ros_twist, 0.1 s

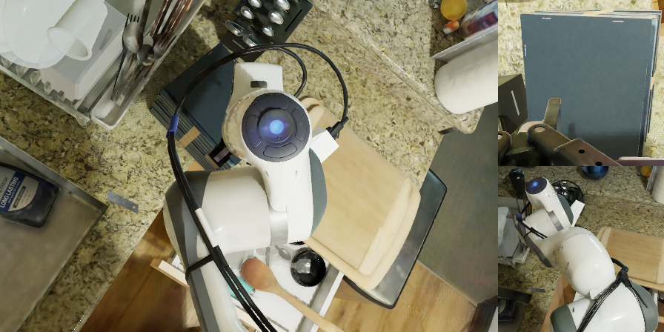R 638 -20 277, 25 -23 -94, -69 64 -34, 88. Camera 425 240 1000, 19 -35 -92, 3 -93 36

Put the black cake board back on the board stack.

finished: true
